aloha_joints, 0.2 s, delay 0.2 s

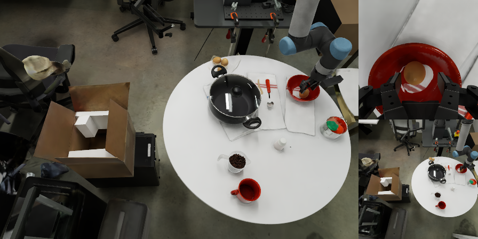R joints -160 -22 96 -165 -90 0, 516 328 87, 0 0 -100, 34 -94 0, 54. Camera 1234 -305 1106, -47 0 -88, 0 100 0
[-2.796, -0.376, 1.682, -2.876, -1.569, -0.001, 0.63]

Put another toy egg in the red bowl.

[-3.013, -0.588, 1.934, -2.915, -1.570, -0.494, 0.64]
